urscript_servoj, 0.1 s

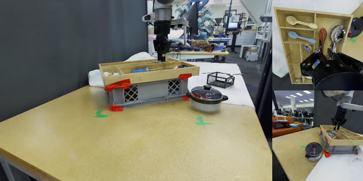R joints -13 43 7 -77 -5 119 -66, 729 -101 187, -1 1 -100, -86 51 1, 30. Camera 322 575 315, 61 -71 -35, -77 -64 -4
servoj([-0.2219, 0.7497, 0.1150, -1.3406, -0.0790, 2.0814, -1.1583])
rq_move(170)

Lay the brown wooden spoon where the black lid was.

servoj([-0.2176, 0.7473, 0.1139, -1.3485, -0.0874, 2.0967, -1.1548])
rq_move(169)
